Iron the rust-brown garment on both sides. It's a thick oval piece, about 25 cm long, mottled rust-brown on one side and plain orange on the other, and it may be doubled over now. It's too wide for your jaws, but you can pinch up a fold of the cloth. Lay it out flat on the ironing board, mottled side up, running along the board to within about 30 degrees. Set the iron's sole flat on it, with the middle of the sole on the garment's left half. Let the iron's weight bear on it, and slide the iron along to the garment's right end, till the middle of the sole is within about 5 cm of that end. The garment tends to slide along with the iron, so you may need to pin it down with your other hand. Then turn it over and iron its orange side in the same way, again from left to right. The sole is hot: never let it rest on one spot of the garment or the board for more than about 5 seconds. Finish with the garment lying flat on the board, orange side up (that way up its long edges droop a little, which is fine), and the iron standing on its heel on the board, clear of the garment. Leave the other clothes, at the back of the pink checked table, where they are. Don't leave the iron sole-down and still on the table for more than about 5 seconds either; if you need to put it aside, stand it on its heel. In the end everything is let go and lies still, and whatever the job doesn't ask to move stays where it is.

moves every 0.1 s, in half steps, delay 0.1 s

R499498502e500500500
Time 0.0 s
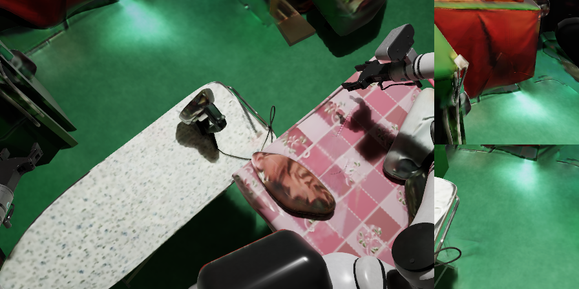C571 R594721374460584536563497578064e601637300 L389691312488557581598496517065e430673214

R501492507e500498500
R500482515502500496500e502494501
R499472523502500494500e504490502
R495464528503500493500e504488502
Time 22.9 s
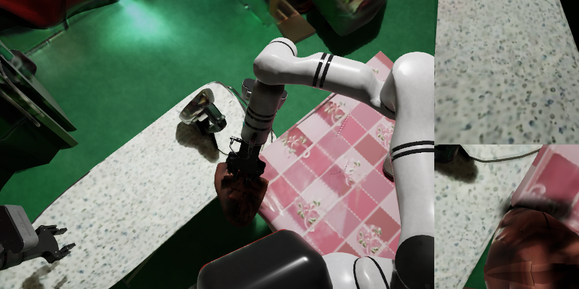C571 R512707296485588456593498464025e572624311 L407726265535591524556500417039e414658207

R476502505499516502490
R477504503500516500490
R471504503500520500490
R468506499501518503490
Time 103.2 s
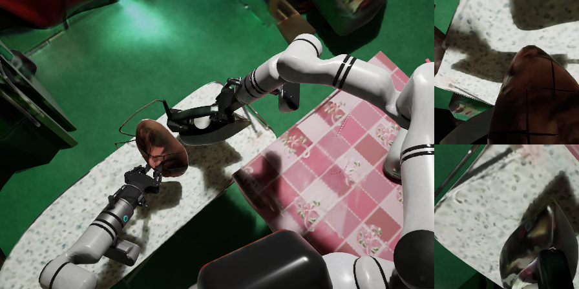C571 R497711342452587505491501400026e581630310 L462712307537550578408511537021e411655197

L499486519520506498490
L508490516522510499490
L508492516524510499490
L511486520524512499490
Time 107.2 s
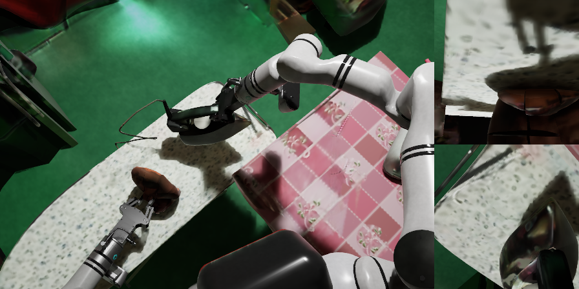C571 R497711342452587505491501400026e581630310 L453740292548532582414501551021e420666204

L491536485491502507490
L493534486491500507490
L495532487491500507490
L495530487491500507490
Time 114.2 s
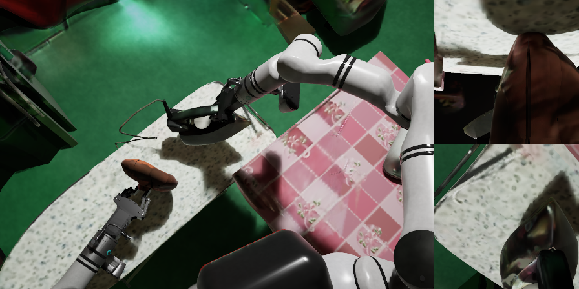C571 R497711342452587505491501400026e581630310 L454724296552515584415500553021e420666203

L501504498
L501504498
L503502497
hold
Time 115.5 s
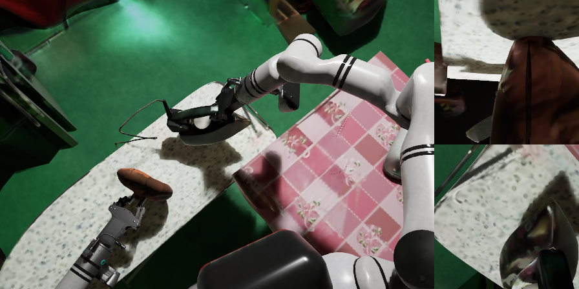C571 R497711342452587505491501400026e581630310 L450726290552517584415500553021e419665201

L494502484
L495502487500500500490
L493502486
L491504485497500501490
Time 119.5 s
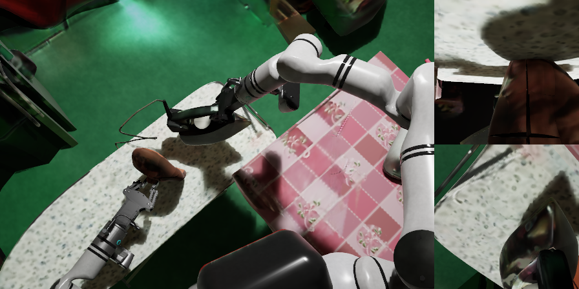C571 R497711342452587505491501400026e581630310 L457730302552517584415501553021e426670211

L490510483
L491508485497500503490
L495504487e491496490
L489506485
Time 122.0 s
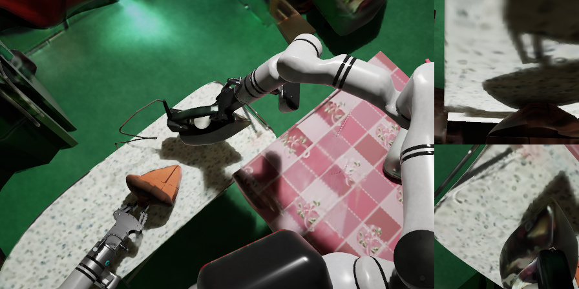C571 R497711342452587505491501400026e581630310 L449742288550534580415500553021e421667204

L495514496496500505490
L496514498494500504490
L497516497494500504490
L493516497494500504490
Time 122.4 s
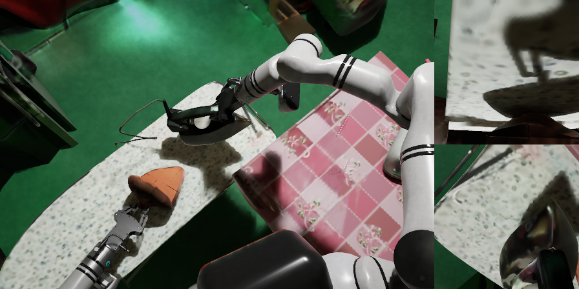C571 R497711342452587505491501400026e581630310 L449745287549538579415501553021e420666204

L496510498
L497504501
hold
hold
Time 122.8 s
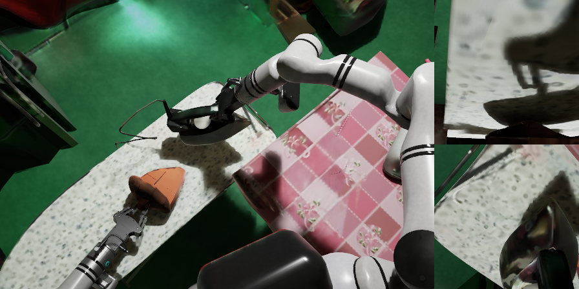C571 R497711342452587505491501400026e581630310 L448747287548540578415501553021e420666204

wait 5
L498506495499500502490
L493512491497500503490
L493516486
L489516485497500503490
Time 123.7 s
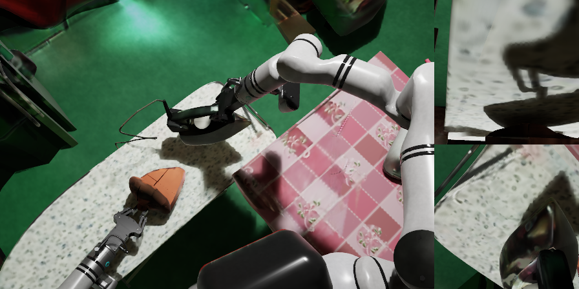C571 R497711342452587505491501400026e581630310 L448748286548541577415500553021e420666204

L495510491
L495510491497500501490
L494512489495498502490
L493512486
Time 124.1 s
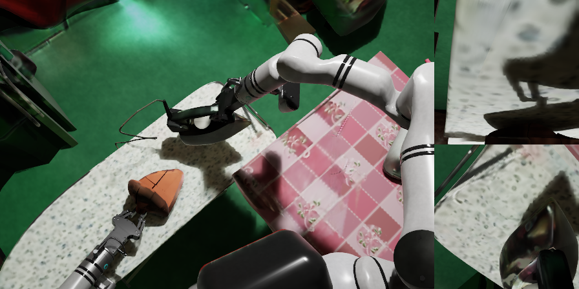C571 R497711342452587505491501400026e581630310 L447749285548542577415500553021e421667204

L489514485
L487516484496500505490
L489518485494500504490
L488516486494500504490
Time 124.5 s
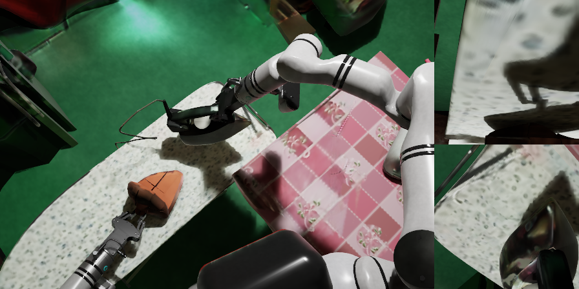C571 R497711342452587505491501400026e581630310 L446750284548543576415501553021e420666204

L490516487496500505490
L489514489496500505490
L491514490
L491514490
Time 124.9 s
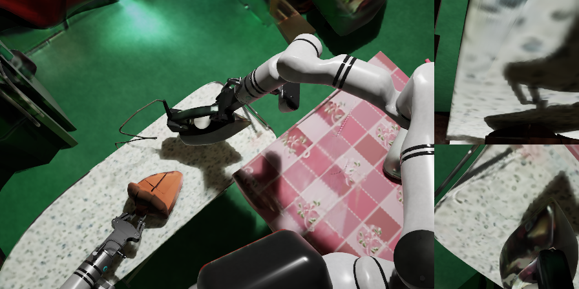C571 R497711342452587505491501400026e581630310 L446750283548543576415501553021e420666203

L491514490
L491514490
L492512492
L498500499500498500487
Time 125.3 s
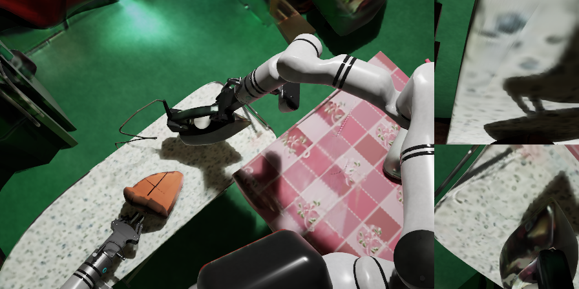C571 R497711342452587505491501400026e581630310 L445753282547547575415500553007e420666203

L504492506
L500496504
L500500500
L500500500500500500500
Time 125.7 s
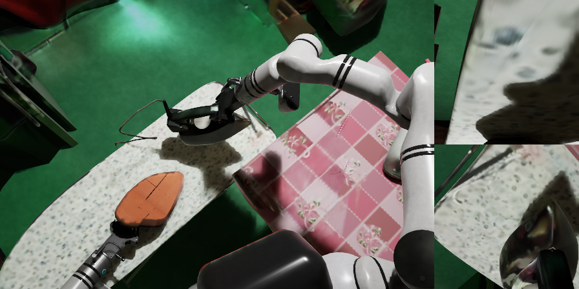C571 R497711342452587505491501400026e581630310 L445753281547546575415500553000e420666203

hold
hold
hold
hold
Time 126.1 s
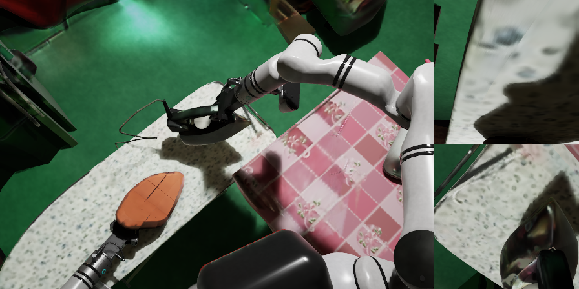C571 R497711342452587505491501400026e581630310 L444753281546547575415500553000e420666203

hold
hold
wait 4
L490500483497500501500
L478500465495500502500
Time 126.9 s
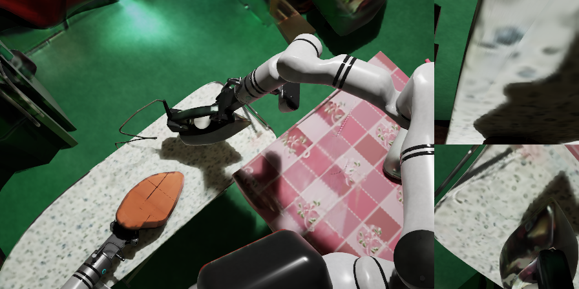C571 R497711342452587505491501400026e581630310 L444753281547547575415500553000e420666202

L467502454494500504500
L468500452494500504500
L471496451494500504500
L470496448493500506500
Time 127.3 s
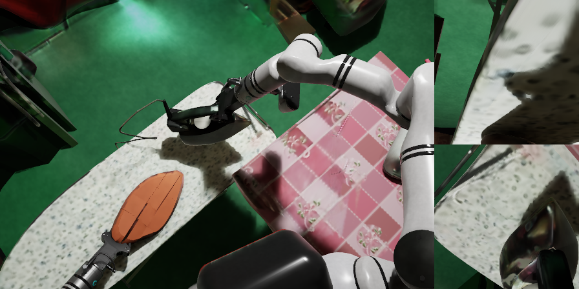C571 R497711342452587505491501400026e581630310 L439752273545551573415500553000e416662198

L465494444491500507500
L464492441489500506500
L460476444485500509514
L462464445482500512507
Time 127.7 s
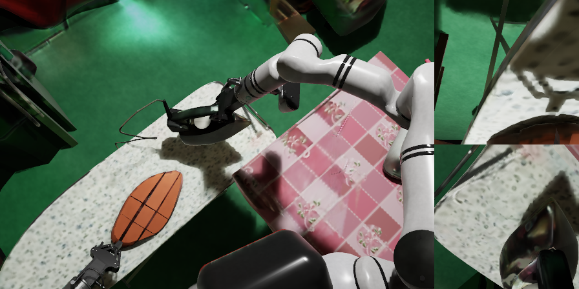C571 R497711342452587505491501400026e581630310 L433750263544557570415501553001e411653192

L463444454480500516511
L465434459478500517506
L469424465476500516514
L466424468477500519510
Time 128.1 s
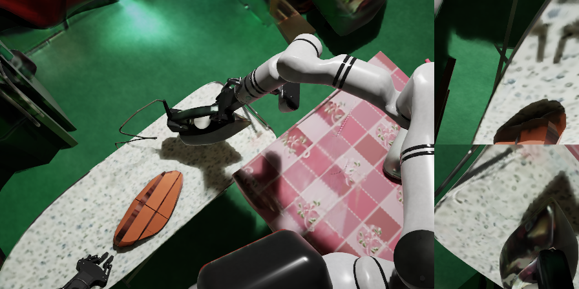C571 R497711342452587505491501400026e581630310 L429739254539570560415502553014e404633186

L475452483488500514506
L483484495495500507500
L494500500
hold
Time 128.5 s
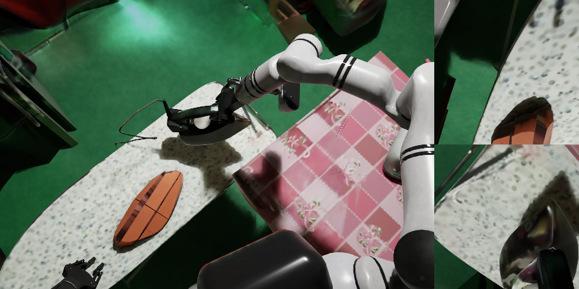C571 R497711342452587505491501400026e581630310 L426731250534577554415501552021e402618187

hold
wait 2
R493502491500498500490 L505502504499496502500
R486502481 L508506506497494501500
R480502474501496503490 L511508505494492500500
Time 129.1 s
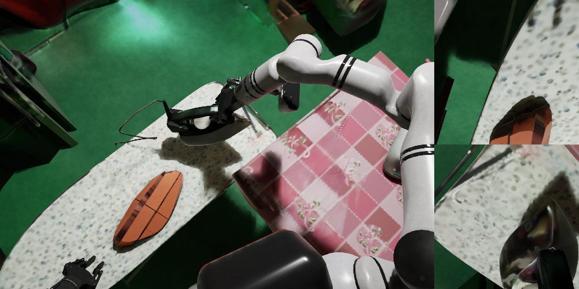C571 R497711341452587505491501400026e581630310 L426731251533577554414500552021e402618187

R479502474501494503490 L508508506493490501500
R480504476 L513506510493490501500
R482506475500496500490 L510506508493490501500
R479502474501494503490 L510508506495492502500
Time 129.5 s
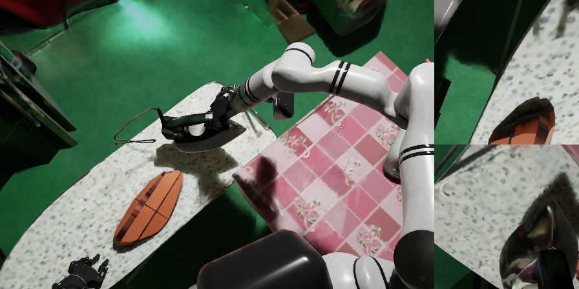C571 R492711336451587504494501400026e580630310 L428733252528581552411502545021e402618187

R484502482 L508504506497494501500
R484502482 L511506505496494500500
R483502480501496503490 L511508505494492500500
R477502473501494503490 L514506508494492500500
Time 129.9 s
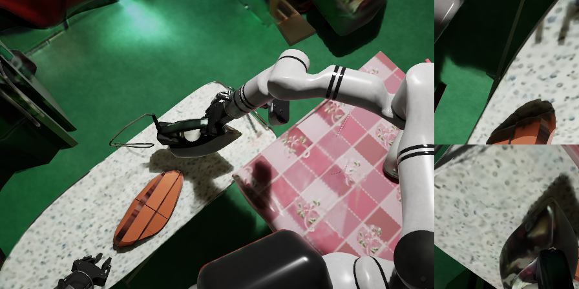C571 R490712333450586504495502400026e579631310 L429734253525582551409502542021e402619188

R479504474499496502490 L513506510495492502500
R480504474499496502490 L513506510495492502500
R478502475501496503490 L515508506494490500500
R479502474501494503490 L512510503494490500500
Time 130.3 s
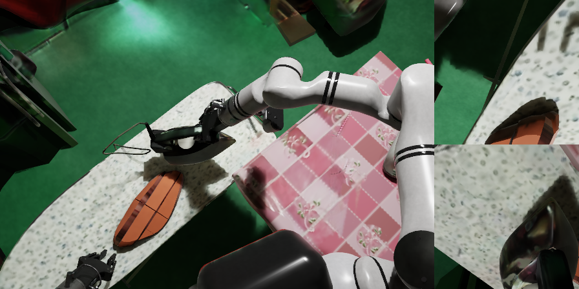C571 R486712328449586502497501400026e578631310 L432735255521584549407502537021e402621188

R484502480 L511506505496494500500
R484502482 L512506503496494500500
R481502479501498503490 L511506505494492500500
R477502473501494503490 L515506506494492500500
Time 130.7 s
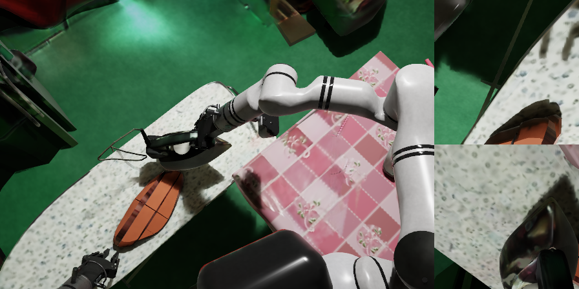C571 R483713324448585501499501400026e576632310 L433736256518587547405503531021e402624189

R477502473501494503490 L514508508493492501500
R479502474 L516508509494492500500
R479502474501496503490 L516506509496492500500
R477502473501494503490e490516498 L514506508495492502500e504528502
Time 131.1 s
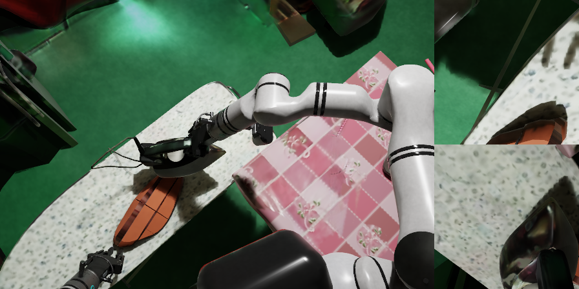C571 R479713319447585500501501400026e574633310 L435737258515588544403503526021e402626191

R484500482 L514504504496494500500
R483500480499496502490 L513506501494494498500
R481502477 L512508503494492500500
R479502474500496504490 L515508506493492501500
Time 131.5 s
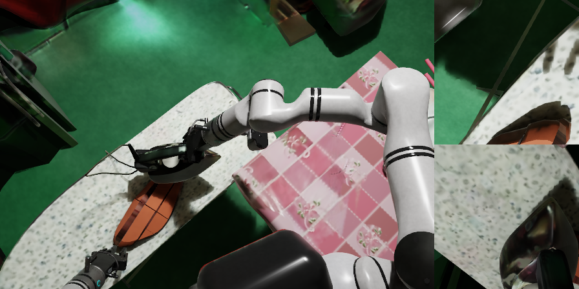C571 R476714316446584499503501400026e572635310 L437738258512590542402503521021e402630192

R477502471500494504490 L518506508493492501500
R479502472 L516506509496492500500
R479502472499496502490 L516506509496492500500
R477502473501494503490 L515508506494492500500
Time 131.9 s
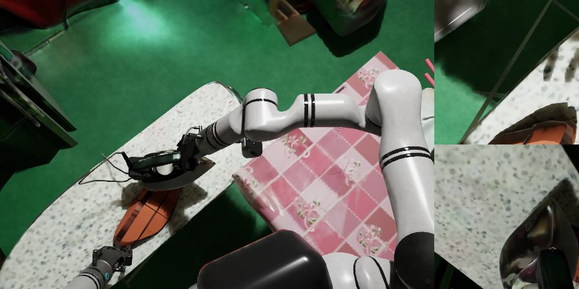C571 R473714311445584498505501400026e570636310 L439740260508592538401503514021e403635195

R482500481 L515504506
R483500480501496503490 L513504505496496500500
R480500476 L510506506495492502500
R477502471501494503490 L516506509495492502500
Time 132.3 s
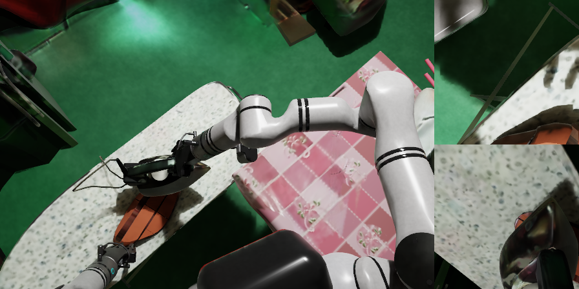C571 R470715307445583497507501400026e567637309 L441741261506593536400503510021e403638199

R476500470501492503490 L518506508494494500500
R477502471501494503490 L518504510494494500500
R477502473 L514506508495492502500
R479502474500496504490 L515508506495492502500
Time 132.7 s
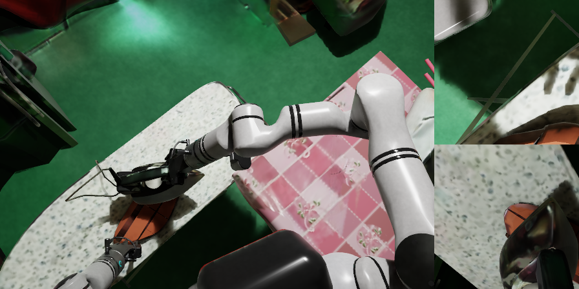C571 R466715302444583496510502400026e564638309 L443742262503595532400502504021e405642204

R483500478500494504490 L511504505496494500500
R485500479 L510506508496496500500
R481502477 L508512508496494500500
R477502471501494503490 L511514509496494500500
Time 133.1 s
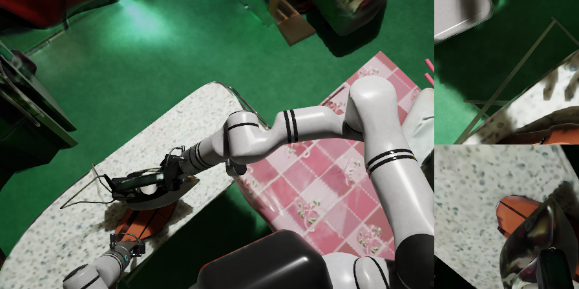C571 R463716299443582495511502401026e562639308 L445743264501596529400501500021e406645208

R478502469501494503490 L512514507496494500500
R479502474499496502490 L514512508496494500500
R477500473501494503490 L512514507496494500500
R479502474501494503490 L511514509496494500500
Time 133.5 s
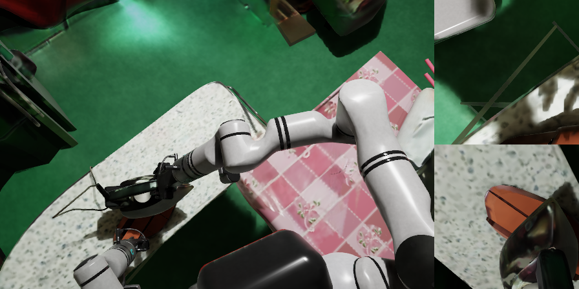C571 R459716293442581493514502401026e558640307 L446746266499597526400500494021e409649213

R484500480 L508510506
R482500481500498504490 L507510505
R479502478500496504490 L502512505
R477502471498494504490 L504514506
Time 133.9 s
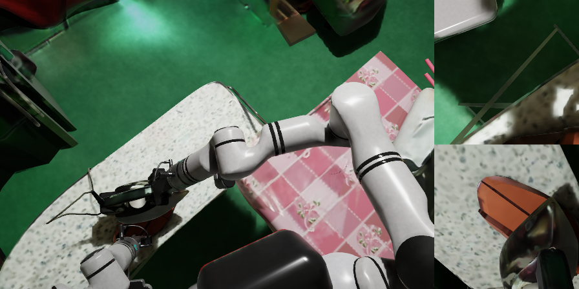C571 R456717290441581493516502401026e555641306 L447748267498597525400500492021e410651215

R479502474 L504514506
R480502476500496504490 L502514505
R481500477 L502512505
R483500480 L505512504
